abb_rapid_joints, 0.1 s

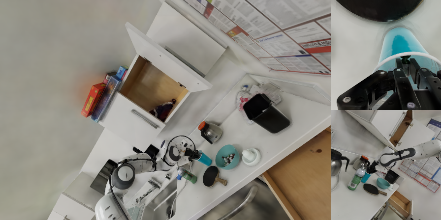R joints 27 32 -10 -106 2 153 14, 676 211 92, 26 1 -97, -5 100 0, 17. Camera 106 -659 637, 66 74 -9, 38 -43 -82
MoveAbsJ [27.0,31.7,-9.6,-106.5,1.9,152.8,13.9], vmax, fine, tool0;
g_MoveTo 16.7;

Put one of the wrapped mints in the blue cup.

MoveAbsJ [27.2,31.9,-9.8,-106.0,1.7,152.4,14.0], vmax, fine, tool0;
g_MoveTo 0.2;
